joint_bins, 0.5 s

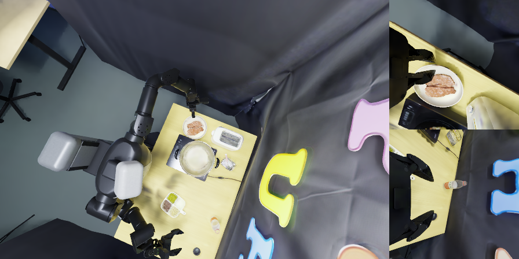R joints -4 -8 -18 -133 37 71 67, 483 -354 235, 78 18 -60, 24 -97 3, 92. L joints -62 99 -107 -89 120 39 -6, 197 512 35, 17 -31 -94, 47 -81 35, 23. Camera 337 202 1446, -6 14 -99, 93 38 0

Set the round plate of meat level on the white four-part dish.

128 128 128 128 128 128 128 255 129 124 125 130 128 123 126 0
